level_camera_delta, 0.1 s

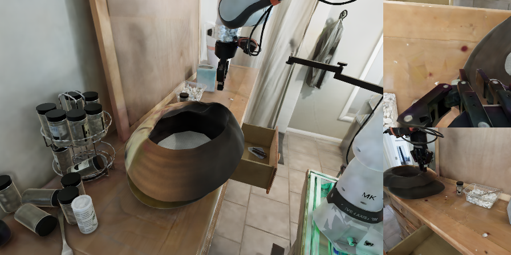R 132 300 791, 2 100 -1, -26 0 -96, 18. Camera 789, 3 53 85, 100 -6 0

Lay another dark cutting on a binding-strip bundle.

R467494418501495500501
